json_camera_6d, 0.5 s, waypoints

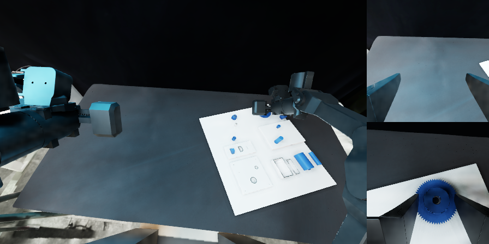R 375 -56 639, 1 -1 100, 100 2 -1, 46. L -206 -29 328, 6 -30 95, 100 5 -4, 85. Camera 541, 0 -55 -84
{"right": {"position": [0.375, -0.056, 0.639], "rotation": [0.016, -1.000, -0.008, 1.000, 0.016, -0.008], "gripper": 0.046}, "left": {"position": [-0.206, -0.029, 0.328], "rotation": [0.037, -0.953, -0.302, 0.998, 0.053, -0.045], "gripper": 0.085}}

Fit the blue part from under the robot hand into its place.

{"right": {"position": [0.375, -0.056, 0.640], "rotation": [0.012, -1.000, -0.011, 1.000, 0.012, -0.005], "gripper": 0.021}, "left": {"position": [-0.206, -0.028, 0.328], "rotation": [0.036, -0.953, -0.301, 0.998, 0.052, -0.044], "gripper": 0.086}}
